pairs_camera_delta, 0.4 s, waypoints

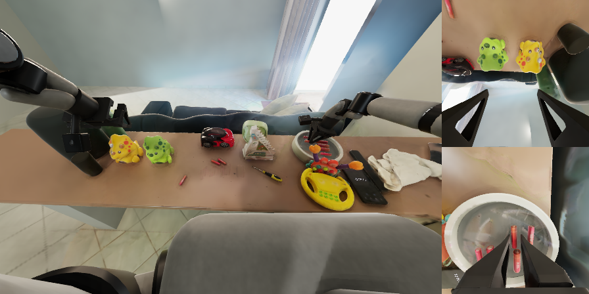R 421 -32 651, -17 67 72, 17 -70 69, 19. L -328 -68 426, -2 28 96, -100 2 -3, 90. Base. Camera 491, 0 -69 -73

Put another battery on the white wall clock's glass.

R: position x=-2 y=-3 z=-1 rotation rx=+0.4 ry=-0.3 rz=+0.0 grip=+2 | L: grip=+1 | base forward=+0 left=+0 turn_left=+0.0
